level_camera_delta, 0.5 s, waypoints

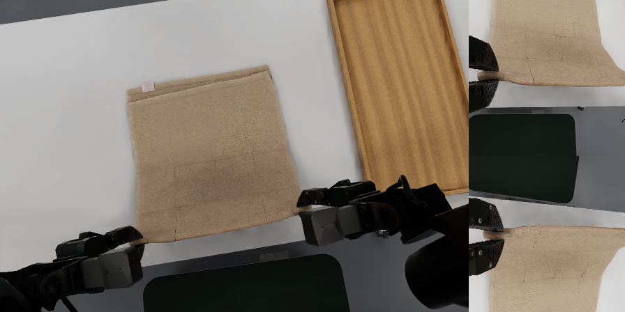R 126 852 94, -45 89 10, -20 -20 96, 9. L -173 850 34, 38 88 28, 20 21 -96, 9. Camera 996, 0 98 22, 100 0 0

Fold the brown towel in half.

R484392562494504501491 L483395572493506498491
